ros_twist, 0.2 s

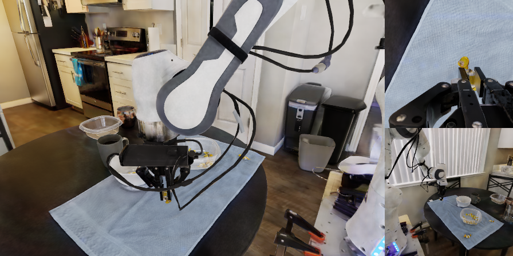R 460 227 103, -2 -1 -100, 86 51 -3, 13. Camera 130 571 502, 53 -74 -41, -82 -58 -1

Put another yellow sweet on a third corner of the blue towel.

twist: {linear: {x: -0.035, y: 0.096, z: -0.041}, angular: {x: 0.02, y: -0.02, z: 0.12}}
gripper: {position: 0.000}
